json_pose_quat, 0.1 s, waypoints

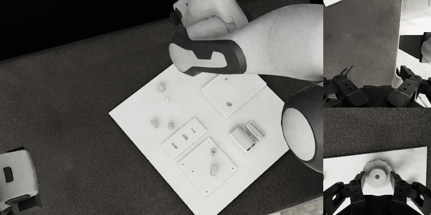R 636 -213 38, 0 0 -100, 27 -96 0, 47. L 322 256 310, -3 -2 -100, -100 -3 3, 85. Camera 163 41 1033, 34 -11 -93, -30 -95 0
{"right": {"position": [0.636, -0.213, 0.038], "rotation": [0.002, -0.990, -0.138, -0.001], "gripper": 0.047}, "left": {"position": [0.322, 0.256, 0.310], "rotation": [0.019, 0.719, -0.695, -0.003], "gripper": 0.085}}

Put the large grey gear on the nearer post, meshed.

{"right": {"rotation": [0.001, -0.991, -0.132, 0.002], "gripper": 0.043}}
